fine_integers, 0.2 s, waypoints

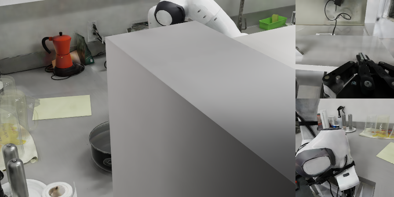R 319 -321 -60, 0 -23 -97, 94 33 -8, 0. Camera 570 1456 1025, -11 -87 -48, -99 13 0
31880,-32103,-5985,17224,24510,-2823,18

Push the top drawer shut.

31853,-32301,-6185,17181,24428,-2882,33
